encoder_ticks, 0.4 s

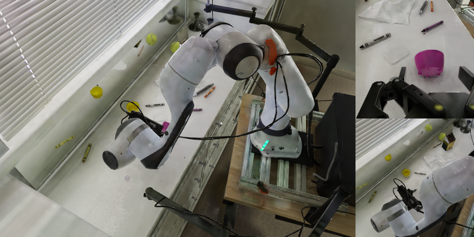R joints 24 36 14 -103 -37 83 -18, 433 144 45, -24 -82 -52, -96 28 1, 88. Camera 196 800 1004, 16 -60 -78, -96 -27 1
2322,2460,2206,875,1622,2998,1841,88

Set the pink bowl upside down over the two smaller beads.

2302,2434,2204,802,1605,3060,1852,88
